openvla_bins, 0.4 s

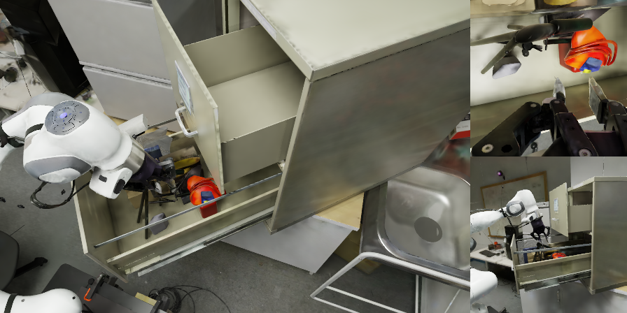R -185 78 824, 27 41 87, 90 -42 -8, 36. Camera 1107, -1 -56 -83

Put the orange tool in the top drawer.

134 148 149 123 115 142 101
